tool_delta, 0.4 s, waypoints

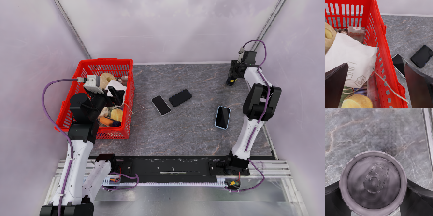R 453 759 675, 16 70 70, 98 -2 -20, 56. L -243 558 410, 24 15 96, 96 -20 -20, 84. Camera 851, -2 87 49, 100 3 0

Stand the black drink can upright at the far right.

R506508507498507503489 L500500500
